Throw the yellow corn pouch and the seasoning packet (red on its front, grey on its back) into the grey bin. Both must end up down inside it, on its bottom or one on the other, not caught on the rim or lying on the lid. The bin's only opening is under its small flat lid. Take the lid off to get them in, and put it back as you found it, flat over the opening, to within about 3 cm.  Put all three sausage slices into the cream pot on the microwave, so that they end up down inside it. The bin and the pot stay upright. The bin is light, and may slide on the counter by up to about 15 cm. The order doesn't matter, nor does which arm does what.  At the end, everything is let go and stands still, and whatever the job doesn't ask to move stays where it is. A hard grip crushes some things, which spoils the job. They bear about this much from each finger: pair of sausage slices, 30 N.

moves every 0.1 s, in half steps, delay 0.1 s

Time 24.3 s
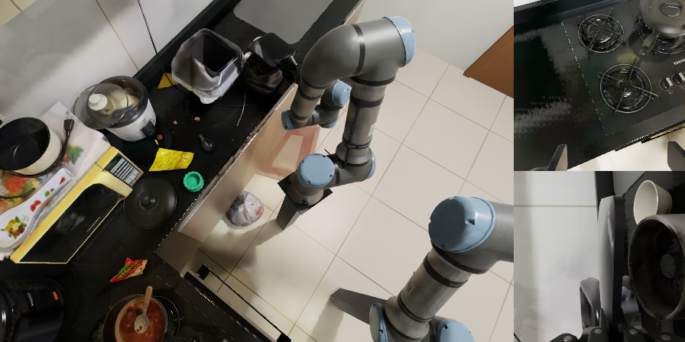C571 R517723438430525566517597481009 L563670133460589477444496582088

R508582491
R505576493
R502570496
R502566499
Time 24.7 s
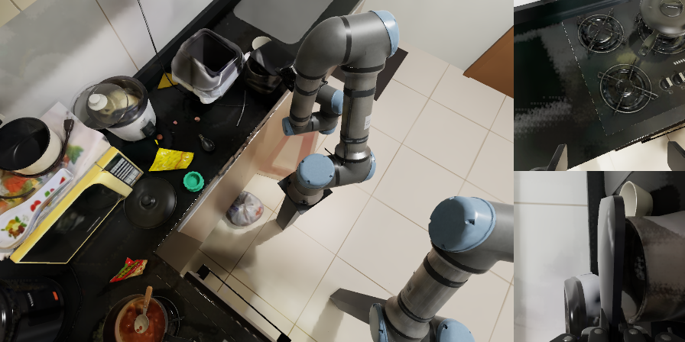C571 R518733437430525566518597483010 L563670133460589477444496582088

R502568499
R502552499499500498489
R502536499499500498488
R502522499499500498486
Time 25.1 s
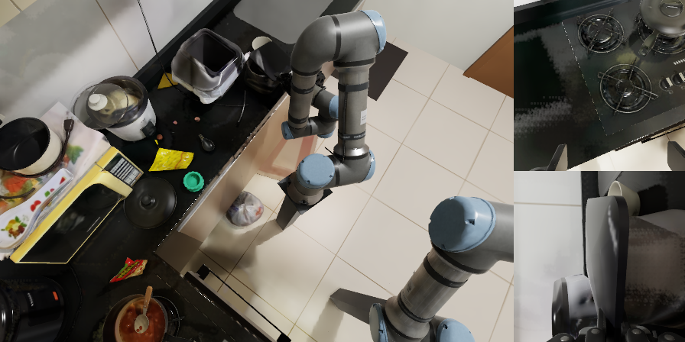C571 R518740437430525567518597483014 L563670133460589477444496582088

R502512499499500498486
R502506499498500501485
hold
hold
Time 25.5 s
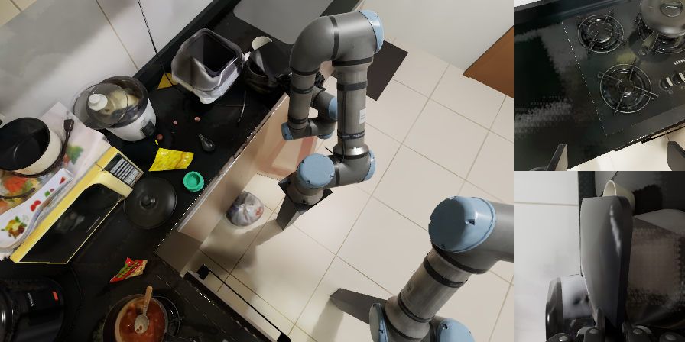C571 R518742437430525566519597483015 L563670133460589477444496582088

hold
hold
hold
hold
R502502499499500498525
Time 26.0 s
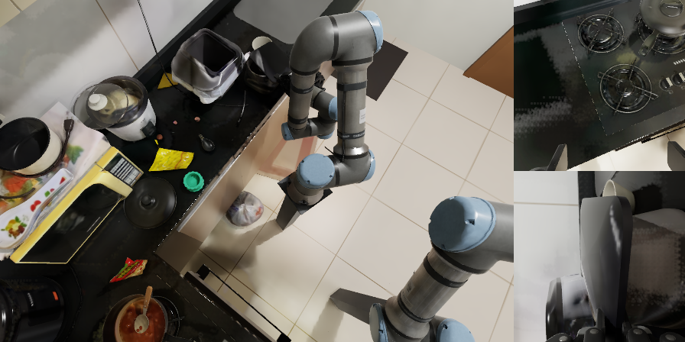C571 R518742437429525566518597483015 L563670133460589477444496582088

R500502500499500498525
R500502500499500498525
R500500500500500500525
R501496502503500500517
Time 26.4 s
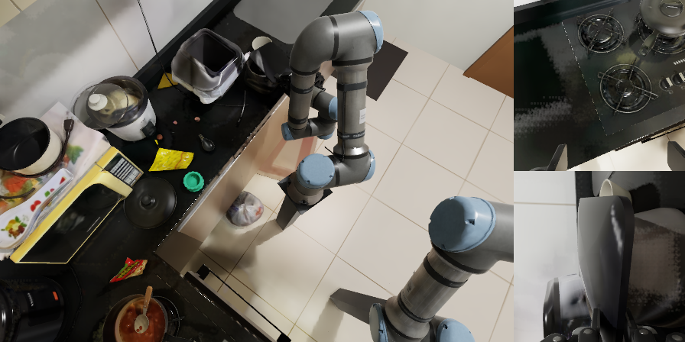C571 R518743437430526566519596481030 L563670133460589477444496582088

R501494502
R501494502
R500496500
hold
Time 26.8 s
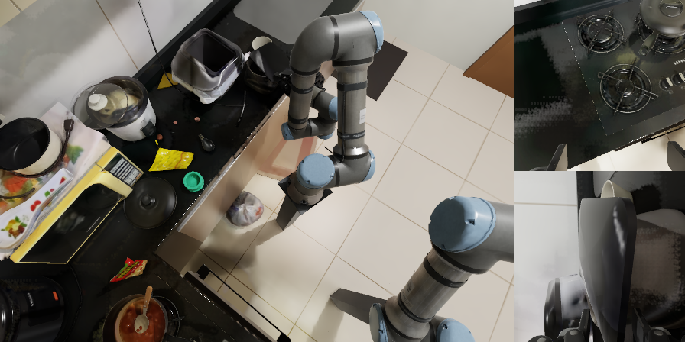C571 R518742437430526566518597482040 L563670133460589477444496582088

hold
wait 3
R514502485
R529500472
R545498451500498497540
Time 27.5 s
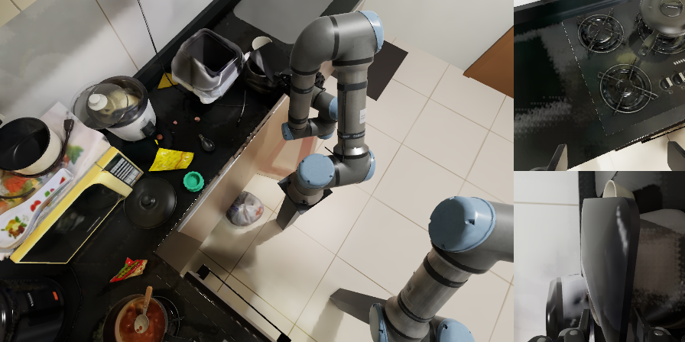C571 R519742436429525566518597483040 L563670133460589477444496582088

R557496435500494494540
R526488430507478483540
R492480430512464471540
R455470430518446460534
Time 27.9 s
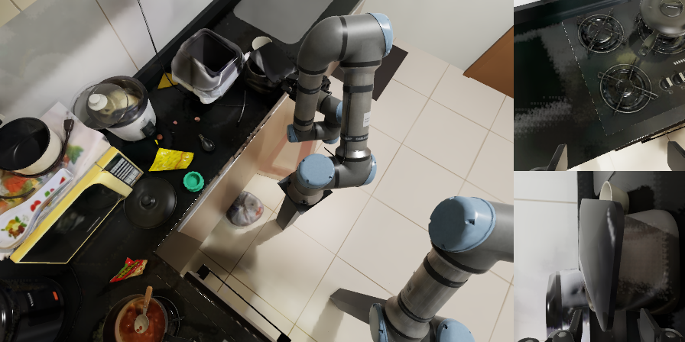C571 R524742430428527564522596484061 L563670133460589477444496582088

R431464430522436452518
R417460429525428447507
R409458425527422442507
R406458422527420442500
